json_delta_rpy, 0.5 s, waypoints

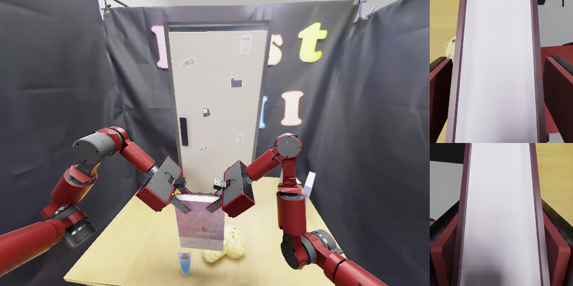R 429 9 385, 6 66 -74, 100 -9 0, 29. L 436 89 383, -4 -63 -78, -100 6 0, 48. Base. Camera 82 2 755, 91 0 -41, 0 -100 1

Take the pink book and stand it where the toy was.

{"right": {"position": {"x": -0.7, "y": 0.2, "z": 0.1}, "rotation": {"roll": 0.0, "pitch": -0.3, "yaw": 0.5}, "grip": 0.00}, "left": {"position": {"x": -1.1, "y": -0.3, "z": -2.6}, "rotation": {"roll": 0.1, "pitch": 0.0, "yaw": -0.5}, "grip": 0.00}}
